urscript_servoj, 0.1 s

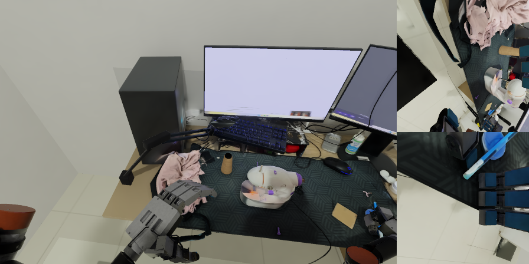R joints 101 -72 38 69 -52 -108 -64, 390 -653 8, 1 0 -100, 27 96 0, 16, tips -99 -69 134, -89 -96 126, -63 -111 121, -39 -128 118. L joints -121 -86 13 105 70 -70 72, 344 23 155, 0 -42 -91, 99 -10 5, 145, tips -105 36 147, -158 206 126, -127 222 126, -95 235 127. Torso joints 525. Base. Camera 128 1 743, 75 1 -66, 0 -100 -1
servoj([1.7590, -1.2631, 0.6708, 1.2046, -0.9099, -1.8852, -1.1114]) # right
rq_move(226) # right
set_thumb([-0.099, -0.069, 0.134]) # right
set_index([-0.089, -0.096, 0.126]) # right
set_middle([-0.063, -0.111, 0.121]) # right
set_ring([-0.039, -0.128, 0.118]) # right
servoj([-2.1101, -1.5030, 0.2287, 1.8265, 1.2186, -1.2186, 1.2502]) # left
rq_move(0) # left
set_thumb([-0.105, 0.036, 0.147]) # left
set_index([-0.158, 0.206, 0.126]) # left
set_middle([-0.127, 0.222, 0.126]) # left
set_ring([-0.095, 0.235, 0.127]) # left
set_torso([0.525])
set_base([0.000, 0.000, 0.0000])

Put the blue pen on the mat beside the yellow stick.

servoj([1.7595, -1.2660, 0.6699, 1.1933, -0.9086, -1.8811, -1.1023]) # right
rq_move(244) # right
set_thumb([-0.098, -0.072, 0.131]) # right
set_index([-0.085, -0.089, 0.120]) # right
set_middle([-0.058, -0.102, 0.112]) # right
set_ring([-0.034, -0.119, 0.110]) # right
rq_move(1) # left
set_thumb([-0.104, 0.036, 0.147]) # left
set_ring([-0.095, 0.234, 0.127]) # left
set_base([0.000, 0.000, 0.0026])
